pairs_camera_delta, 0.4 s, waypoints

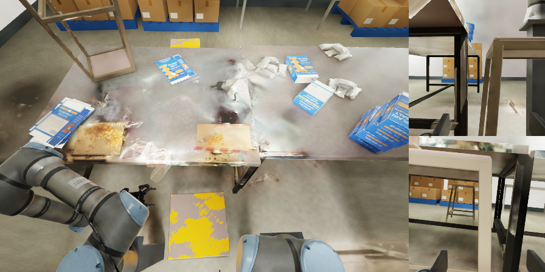R 120 651 830, -6 -87 49, 99 -9 -4, 88. L -287 354 995, 99 -12 -7, 6 85 -52, 87. Camera 1428, 1 -52 -86

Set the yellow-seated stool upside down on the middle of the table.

R: position x=+0 y=+1 z=+1 rotation rx=+0.1 ry=+0.1 rz=+0.0 | L: position x=+44 y=+30 z=+29 rotation rx=+6.1 ry=+4.6 rz=-2.1
